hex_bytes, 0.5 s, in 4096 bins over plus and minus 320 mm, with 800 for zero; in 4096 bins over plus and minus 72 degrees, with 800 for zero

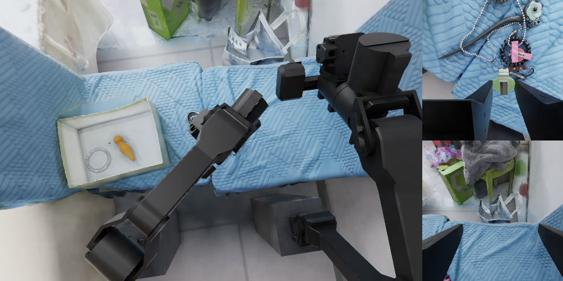R 204 493 241, -10 64 76, 99 0 14, 86. L 39 690 100, 5 100 4, 72 -6 69, 20. Camera 776, 1 99 17, 100 -1 0

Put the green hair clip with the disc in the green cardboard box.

8008008008008008000009935DD69888A83F91EFFF
